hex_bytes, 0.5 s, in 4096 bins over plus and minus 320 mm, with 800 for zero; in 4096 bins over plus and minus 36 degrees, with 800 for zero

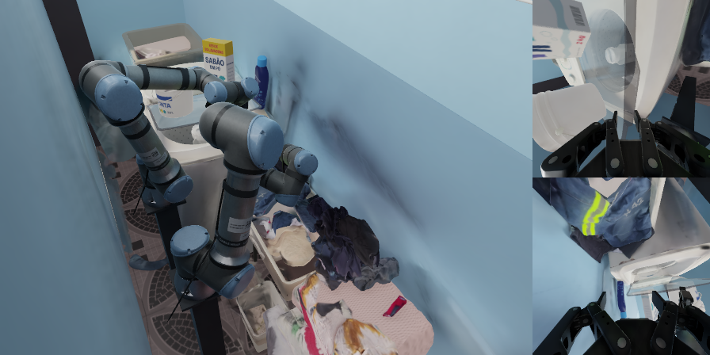R 52 924 1215, -26 46 85, -97 -15 -21, 87. L -249 889 1375, -62 69 37, 31 65 -69, 36. Camera 1306, 0 66 75, 100 0 0

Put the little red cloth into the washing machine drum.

89A6B94EFAC19D1B950008008008008008008009AD
